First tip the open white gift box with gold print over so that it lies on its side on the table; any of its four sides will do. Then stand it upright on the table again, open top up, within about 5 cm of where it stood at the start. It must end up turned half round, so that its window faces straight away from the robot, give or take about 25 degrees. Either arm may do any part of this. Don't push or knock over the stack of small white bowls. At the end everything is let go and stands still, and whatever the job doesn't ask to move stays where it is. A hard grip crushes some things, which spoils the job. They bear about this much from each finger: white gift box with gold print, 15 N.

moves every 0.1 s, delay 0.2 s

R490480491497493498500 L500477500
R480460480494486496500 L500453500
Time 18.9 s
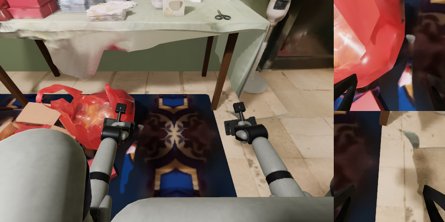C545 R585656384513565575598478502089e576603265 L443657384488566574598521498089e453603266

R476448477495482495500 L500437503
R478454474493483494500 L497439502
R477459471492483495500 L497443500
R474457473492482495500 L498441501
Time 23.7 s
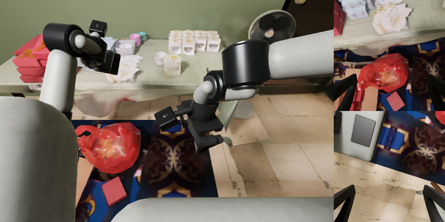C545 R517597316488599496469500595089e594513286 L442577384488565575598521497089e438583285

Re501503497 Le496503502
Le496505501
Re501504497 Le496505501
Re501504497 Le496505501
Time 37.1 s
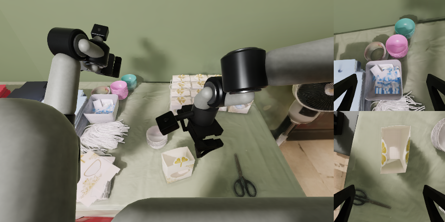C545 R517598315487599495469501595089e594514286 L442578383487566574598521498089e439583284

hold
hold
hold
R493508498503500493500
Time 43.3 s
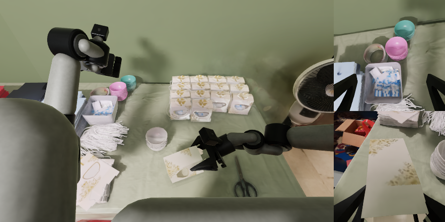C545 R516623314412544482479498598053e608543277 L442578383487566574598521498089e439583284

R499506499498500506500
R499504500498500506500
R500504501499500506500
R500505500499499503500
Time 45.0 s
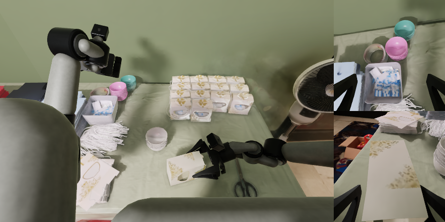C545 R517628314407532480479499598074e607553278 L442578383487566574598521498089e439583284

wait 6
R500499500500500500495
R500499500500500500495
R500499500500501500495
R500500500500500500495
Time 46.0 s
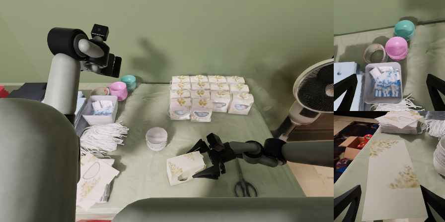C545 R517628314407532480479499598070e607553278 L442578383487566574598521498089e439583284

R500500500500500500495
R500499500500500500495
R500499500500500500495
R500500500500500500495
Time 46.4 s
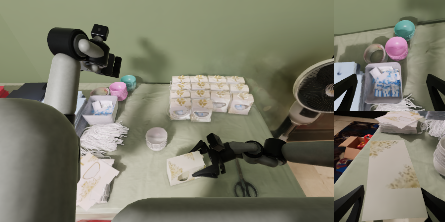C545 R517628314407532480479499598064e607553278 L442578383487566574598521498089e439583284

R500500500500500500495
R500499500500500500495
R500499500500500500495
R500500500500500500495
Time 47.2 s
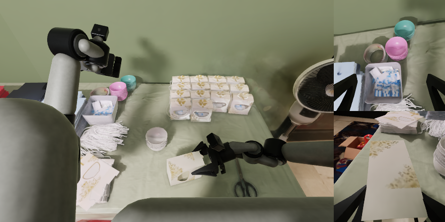C545 R517628314407532480479499598054e607553278 L442578383487566574598521498089e439583284

R499492500501501496500
R498485500502501492500
R497482501504500487500
R499484504505500483500
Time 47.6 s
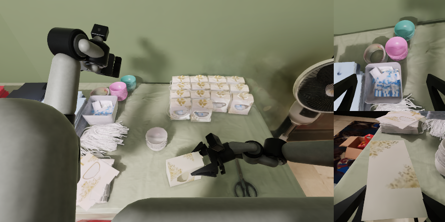C545 R515625312409535480479501598053e607549277 L442578383487566574598521498089e439583284

R499487502505500481500
R499490501505500482500
R499492502506500482500
R498493501506500482500
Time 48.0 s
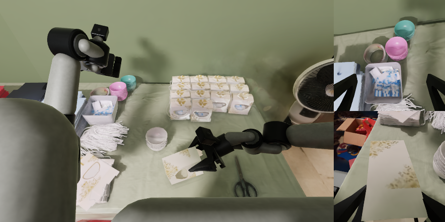C545 R514620313420557483480501598053e608537278 L442578383487566574598521498089e439583284

R497493501506500482500
R495493501505500483500
R495493501505500483500
R495493501505500483500
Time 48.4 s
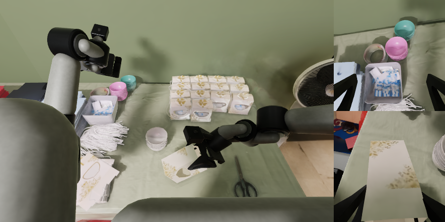C545 R514618313437576488481500598053e605529279 L442578383487566574598521498089e439583284

R494494499506496484500
R495495499508492485500
R496497499509488487500e486493512
R497498501510486489500e487494510
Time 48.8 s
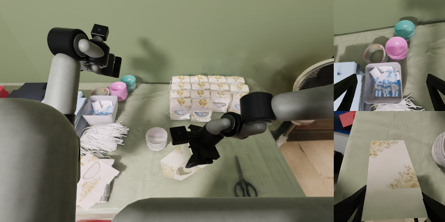C545 R512616313455589492477497597053e600524284 L442578383487566574598521498089e439583284

R498499500509484491500
R499499500509482493500
R500499500510473496500
R500499500512464500500
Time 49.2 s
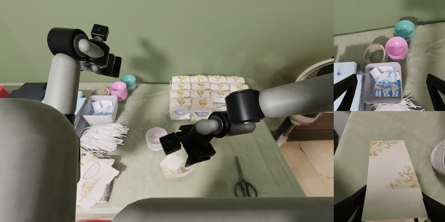C545 R511616313468595496456489589053e595520287 L442578383487566574598521498089e439583284

R503499503516457501500
R504500503517452501500
R504500503518450500500
R503500503518450501500
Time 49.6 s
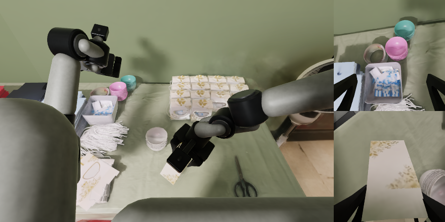C545 R510615313467594496415473544053e592516287 L442578383487566574598521498089e439583284

R501500501517449502500e491500508
R500500501517449501500e490502509
R498498503517450503500
R498500499516449502500
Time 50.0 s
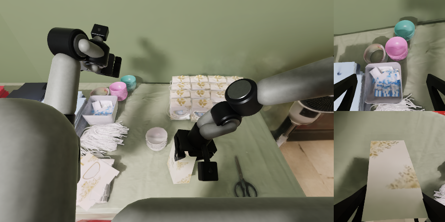C545 R512616313470595497407470477053e589515289 L442578383487566574598521498089e439583284

R499499502517449502500
R497498501517449503500
R498498500515454502500
R498499497512459501500
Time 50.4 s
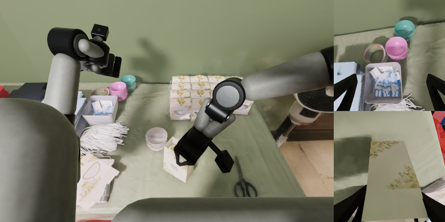C545 R511616315469595498458484411053e584515293 L442578383487566574598521498089e439583284

R498504498509469501500e491497503
R498509499508477501500
R499513498504486501500
R500512499502492501500e485494504
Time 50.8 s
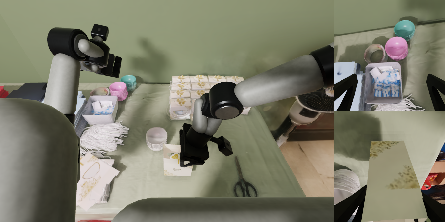C545 R510618314469595497503498400053e581514294 L442578383487566574598521498089e439583284

R499509500502494501500e482490503
R500506500502495500500
R496501504502497501500
R498504502e486493502
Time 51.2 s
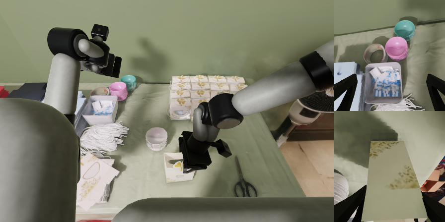C545 R511622313469595495512499401053e576513295 L442578383487566574598521498089e439583284

R499506501e483492502
R499506501
R498502502
R499501501
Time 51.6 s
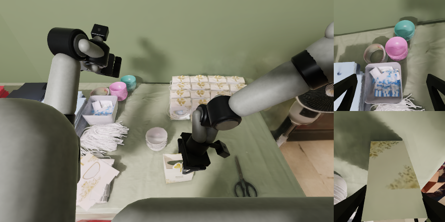C545 R511624313469595496513500401053e573512296 L442578383487566574598521498089e439583284

Re495496500
Re495496500
hold
hold
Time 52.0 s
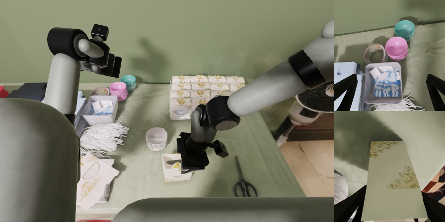C545 R511625313469595496513500401053e572511296 L442578383487566574598521498089e439583284

R500500501500500500536
R500500501500500500536
R500499501500500500524
R500499499500500500505
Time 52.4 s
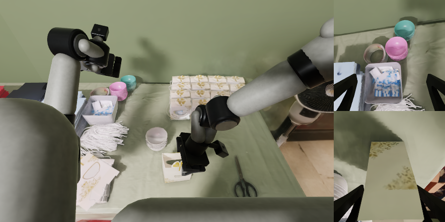C545 R511625313469595496513500401075e571511296 L442578383487566574598521498089e439583284

hold
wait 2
R501487500
R502475500
R505461501500503500500
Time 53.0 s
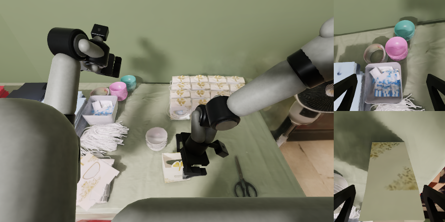C545 R511624313469595497513501401088e571509294 L442578383487566574598521498089e439583284

R506453502500506500500
R507452503500509500500
R508455502500512499500
R506473501500507499500
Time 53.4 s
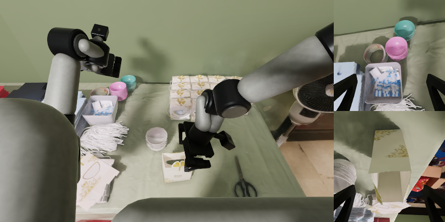C545 R512608314468595499506501400088e574500288 L442578383487566574598521498089e439583284

R503490501
R502499499
R501500498
R501500498
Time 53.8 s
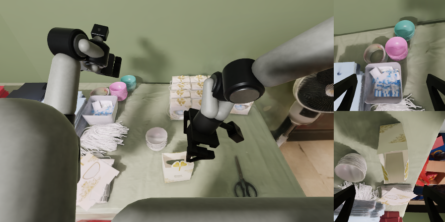C545 R513601314469595502500502400088e576494282 L442578383487566574598521498089e439583284

hold
hold
hold
hold
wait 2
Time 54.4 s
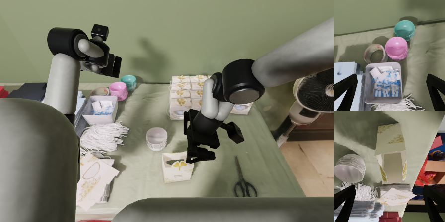C545 R513601314469595501500501400088e576494282 L442578383487566574598521498089e439583284

hold
hold
hold
hold
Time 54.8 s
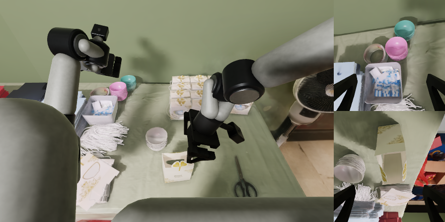C545 R514601314469595501500501400088e576495282 L442578383487566574598521498089e439583284

hold
hold
hold
hold
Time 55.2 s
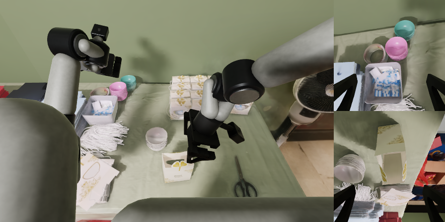C545 R514601314469595501500501400088e576495282 L442578383487566574598521498089e439583284

hold
hold
hold
hold
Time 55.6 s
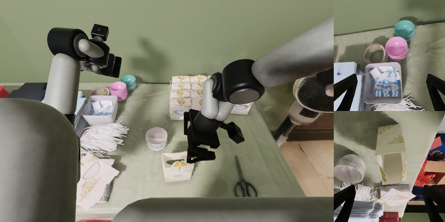C545 R514601314469595501500501400088e576495282 L442578383487566574598521498089e439583284

done
